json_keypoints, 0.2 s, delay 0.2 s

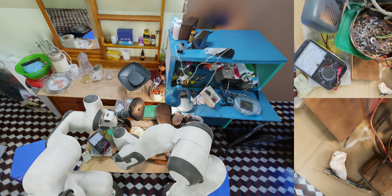R 210 98 137, -9 -9 -99, 67 -74 1, 46. L 325 258 307, -2 1 -100, -1 -100 -1, 78. Camera -112 -23 1149, 63 0 -78, 2 -100 2
{"right": {"points": [220.2, 109.2, 256.5, 187.3, 122.7, 137.2, 232.0, 73.9, 137.8]}, "left": {"points": [328.2, 256.9, 426.8, 324.9, 209.2, 306.4, 326.0, 307.2, 307.4]}}

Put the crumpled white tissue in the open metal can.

{"right": {"points": [218.5, 113.0, 180.0, 185.5, 130.4, 61.3, 223.9, 76.7, 61.1]}}
